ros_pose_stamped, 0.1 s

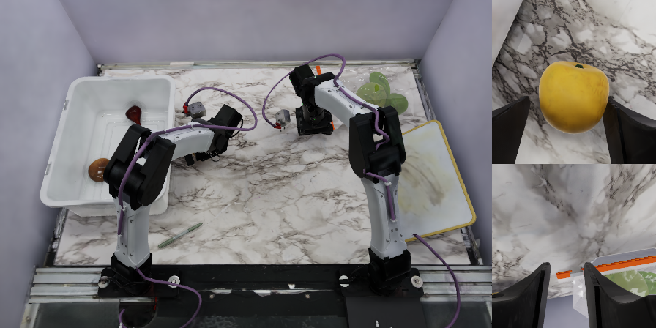R 461 -211 50, 19 -16 -97, 98 8 18, 37. L 387 176 28, 53 44 -72, 52 -85 -14, 74. Camera -195 16 970, 50 2 -87, 0 -100 -2
right_pose: {position: {x: 0.4606, y: -0.2109, z: 0.0504}, orientation: {x: 0.676, y: 0.726, z: 0.006, w: 0.126}}
right_gripper: {position: 0.0368}
left_pose: {position: {x: 0.3871, y: 0.1762, z: 0.0279}, orientation: {x: -0.900, y: -0.226, z: -0.335, w: 0.161}}
left_gripper: {position: 0.0742}

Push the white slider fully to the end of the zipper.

right_pose: {position: {x: 0.4656, y: -0.2079, z: 0.0527}, orientation: {x: 0.670, y: 0.730, z: 0.016, w: 0.132}}
right_gripper: {position: 0.0378}
left_pose: {position: {x: 0.3871, y: 0.1764, z: 0.0278}, orientation: {x: -0.900, y: -0.227, z: -0.335, w: 0.161}}
left_gripper: {position: 0.0745}
